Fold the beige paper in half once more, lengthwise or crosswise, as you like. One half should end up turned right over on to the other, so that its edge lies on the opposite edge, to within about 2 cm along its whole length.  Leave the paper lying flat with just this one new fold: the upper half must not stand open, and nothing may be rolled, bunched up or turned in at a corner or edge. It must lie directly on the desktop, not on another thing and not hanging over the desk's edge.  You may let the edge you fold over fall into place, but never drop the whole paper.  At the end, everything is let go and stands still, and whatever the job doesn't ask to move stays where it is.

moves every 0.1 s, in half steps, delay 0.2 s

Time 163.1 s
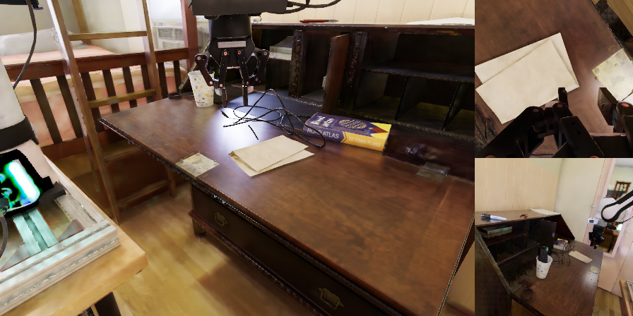C529 R500542375504600495401504487033e401412354

R514562491505466502500
R513546494503476501500
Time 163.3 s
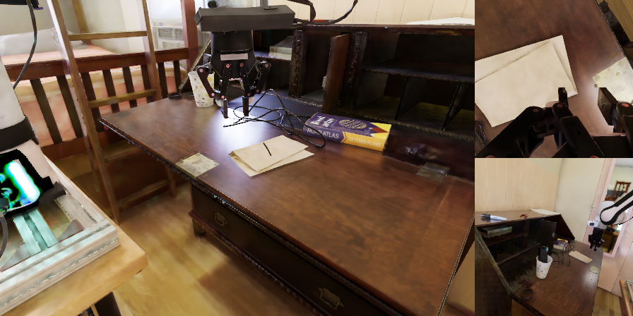C529 R500547374503600496402502479033e404412356

R513540494503478501500
R515532495504480501500
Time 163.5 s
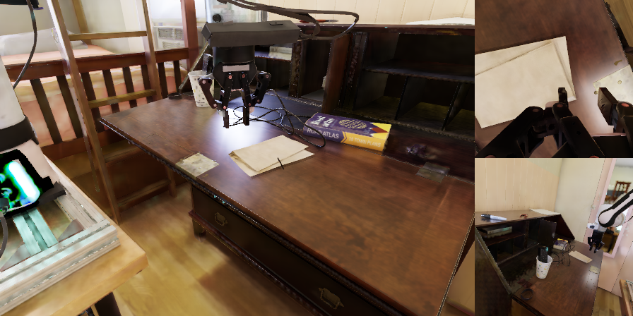C529 R500551373502600497404501471033e408413359

R517528494504482499500
R519524493504484499500
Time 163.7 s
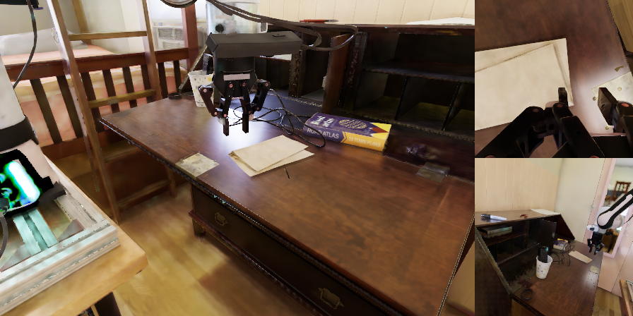C529 R500554372500600498406500466033e410413361

R520520495502486499500
R520518495502488499500
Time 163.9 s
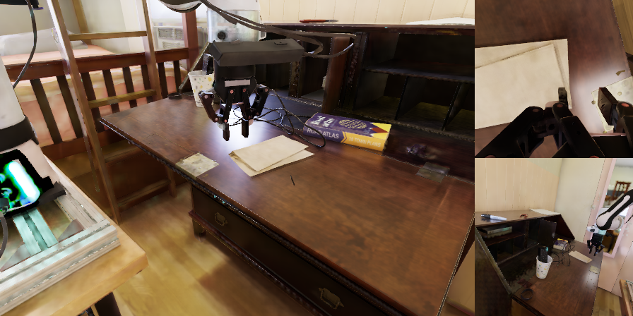C529 R500557371500600499407499462033e412414363

R521516495501488497500
R521516495501488497500
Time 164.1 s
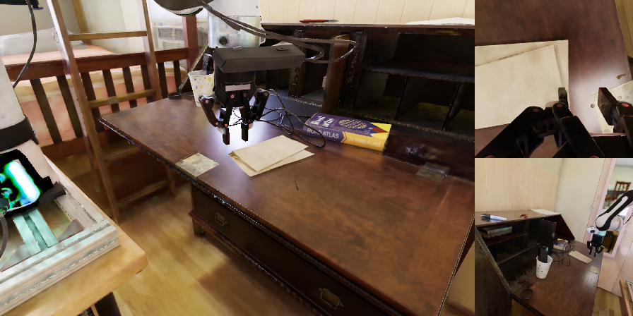C529 R500558371499600499409499459033e413415364

R520514495501490497500
R518508498501494497500
